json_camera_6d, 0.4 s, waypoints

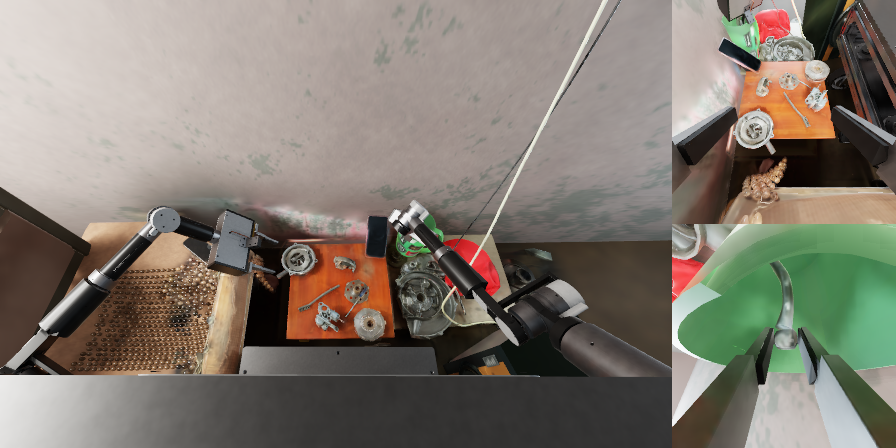R 306 12 1058, 44 1 90, -74 -57 37, 20. L -182 91 819, 72 36 60, 1 85 -52, 82. Base. Camera 1011, -1 -52 -85
{"right": {"position": [0.306, 0.012, 1.058], "rotation": [-0.510, 0.825, 0.245, -0.738, -0.565, 0.368], "gripper": 0.020}, "left": {"position": [-0.182, 0.091, 0.819], "rotation": [0.698, -0.377, -0.609, 0.009, 0.855, -0.519], "gripper": 0.082}, "base": [0.000, 0.000, 0.000]}

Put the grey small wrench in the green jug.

{"right": {"position": [0.306, 0.016, 1.065], "rotation": [-0.513, 0.823, 0.243, -0.741, -0.568, 0.359], "gripper": 0.033}, "left": {"position": [-0.183, 0.092, 0.820], "rotation": [0.698, -0.377, -0.609, 0.013, 0.857, -0.516], "gripper": 0.082}, "base": [0.000, 0.000, 0.001]}
